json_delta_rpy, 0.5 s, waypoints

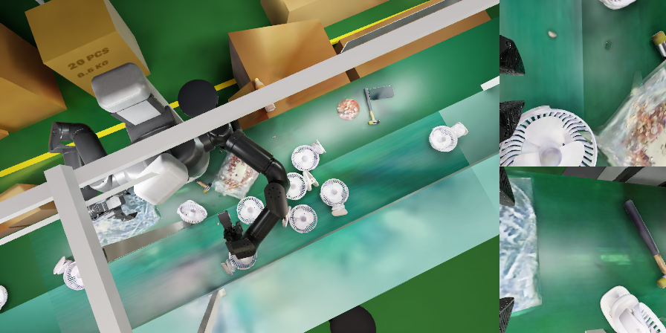R 55 -316 181, 0 35 -94, 100 0 0, 92. L 364 90 129, -23 3 -97, 3 100 3, 26. Camera 278 221 1441, -12 6 -99, 42 91 0

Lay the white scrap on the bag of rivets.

{"right": {"position": {"x": -0.2, "y": 0.1, "z": -0.1}}, "left": {"position": {"x": -19.2, "y": -84.7, "z": -71.5}, "rotation": {"roll": -1.3, "pitch": 1.7, "yaw": -15.1}, "grip": 0.33}}
